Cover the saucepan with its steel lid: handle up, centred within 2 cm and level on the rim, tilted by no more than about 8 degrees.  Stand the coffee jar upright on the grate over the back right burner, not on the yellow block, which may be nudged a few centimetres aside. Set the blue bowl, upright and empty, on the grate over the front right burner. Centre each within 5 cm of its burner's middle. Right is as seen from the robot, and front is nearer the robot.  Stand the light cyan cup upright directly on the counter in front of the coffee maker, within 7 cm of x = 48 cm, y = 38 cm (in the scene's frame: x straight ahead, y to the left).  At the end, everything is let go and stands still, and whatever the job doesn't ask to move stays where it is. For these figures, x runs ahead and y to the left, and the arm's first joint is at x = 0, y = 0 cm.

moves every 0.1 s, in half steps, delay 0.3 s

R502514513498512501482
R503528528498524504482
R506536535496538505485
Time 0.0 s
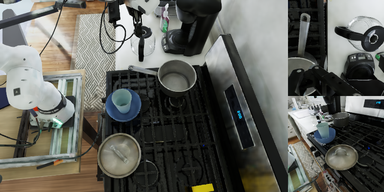C563 R494648410504597522490478597087e385560346

R508538537496548505500
R511536532495554504500
R515532524494556505500
R514532519494556505500
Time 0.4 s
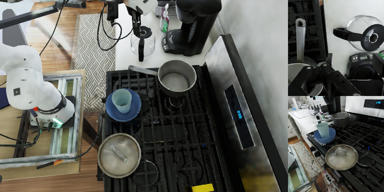C563 R494651414504598522502478598069e387560347

R516530518494556505500
R517532520494556505500
R518532521494558505500
R520530523494558505500
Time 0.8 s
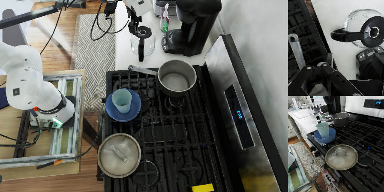C563 R493655419505598518529481594069e389560349

R520530523494556505500
R521528524494556505500
R522528526494556505500
R523528528496556505500
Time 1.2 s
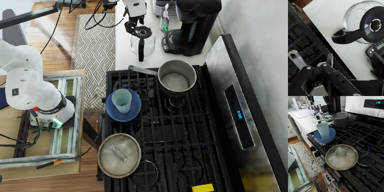C563 R493661422507599514554485582069e393560351

R523528528496556505500
R523530528496556505500
R523530528495558506500
R523532528496558505500
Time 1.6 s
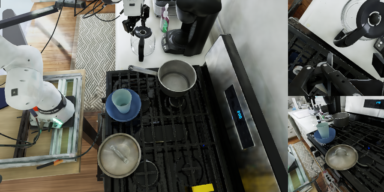C563 R494665425507599509575489565069e397561354

R523532528496556505500
R522534526496556505500
R521534524496556505500
R521534524498556507500
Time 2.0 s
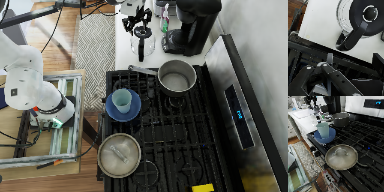C563 R494670427505600505591493541069e403561355

R520534523498554507500
R519524518498540504500
R518522517498530504500
R516518515498522501500
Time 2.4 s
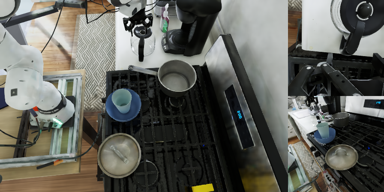C563 R495676430503600502599497515069e409563357

R515516514498518501500
R514516515498516501500
R514516515500516500500
R514518515500514500500
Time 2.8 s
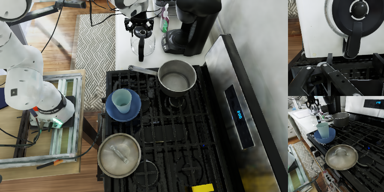C563 R495680430501600501600499499069e413564358

R514514515499512498500
R512508513499508498500
R511502514
R511498514
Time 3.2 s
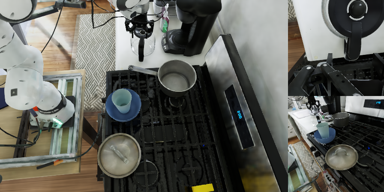C563 R495682431499600500600501493069e415564358

R512498513
R512498513
R511498512
R506500508
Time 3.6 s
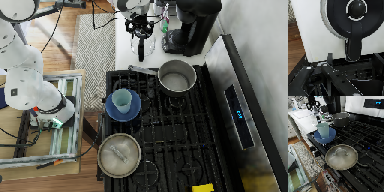C563 R496683431499600499599501490069e417565359

R504502505
hold
hold
hold
